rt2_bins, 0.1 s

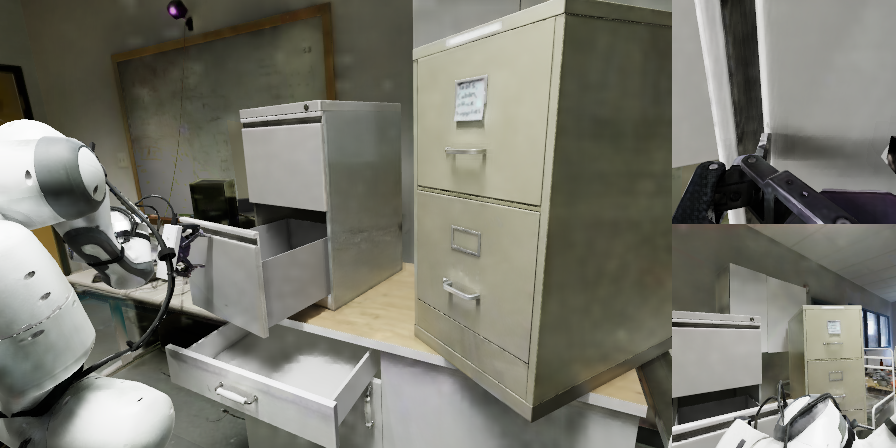R 492 344 270, 94 -9 -32, -31 9 -95, 87. Camera -168 -551 589, 81 54 -24, 54 -84 -5

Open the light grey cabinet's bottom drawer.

0 119 126 132 128 129 127 1
